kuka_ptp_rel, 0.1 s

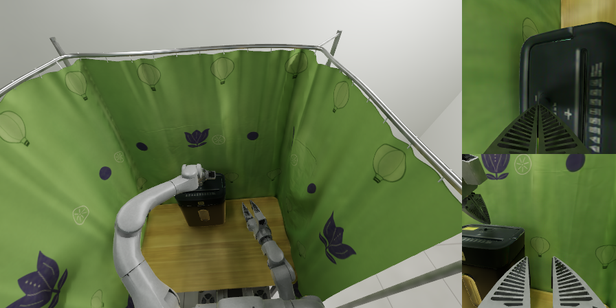R joints -93 -4 -14 -159 -3 -59 2, 522 -94 419, 94 23 -24, 24 -97 0, 38. L joints -53 34 125 -95 -43 45 -37, 702 166 436, 52 -1 -86, -86 1 -52, 0. Camera -51 27 1428, 69 -4 -72, -6 -100 -1

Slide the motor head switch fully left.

R: GRIP(39.5)
L: PTP_REL {A1 0.23, A2 -0.08, A3 -0.02, A4 0.13, A5 0.02, A6 -0.04, A7 0.10}
